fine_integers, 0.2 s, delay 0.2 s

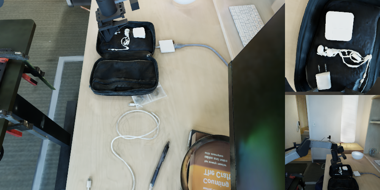R 472 208 34, 18 -1 -98, 12 -99 3, 54. Camera 567 -324 542, 4 46 -89, 100 -7 1
47164,20764,3413,31033,1944,2863,5381

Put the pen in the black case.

49397,14083,12949,30840,1784,6496,5328
